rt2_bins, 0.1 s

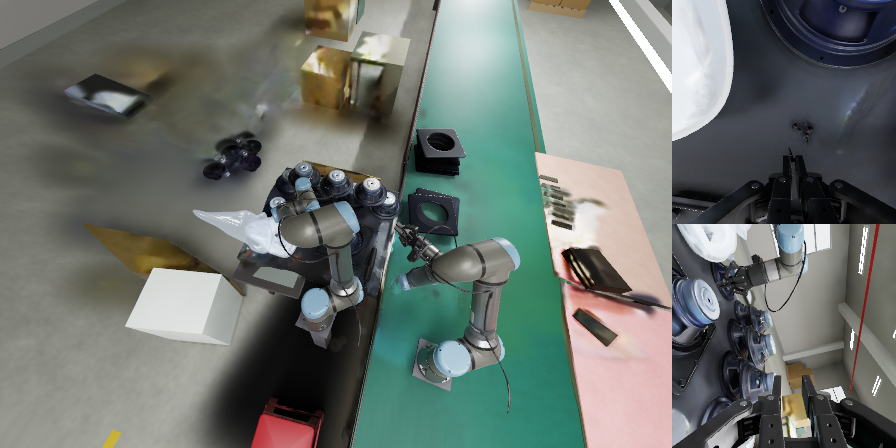R 475 52 249, 44 90 0, 22 -11 97, 23. L 461 532 60, 0 0 -100, 98 19 0, 8. Camera -263 91 1304, 51 19 -84, 37 -93 1

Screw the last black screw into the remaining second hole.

0 128 128 128 128 128 128 185 131 123 130 128 128 121 255
